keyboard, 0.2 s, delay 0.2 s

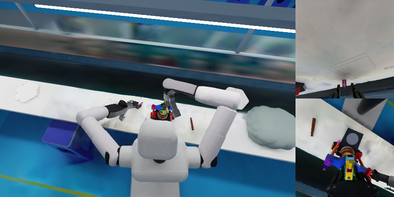R 113 1034 477, 1 100 -3, -95 0 -32, 25. L -108 1270 624, 46 75 47, -71 -1 70, 31. Camera 1297, -2 88 47, 100 2 0

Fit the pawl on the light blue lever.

L> x31
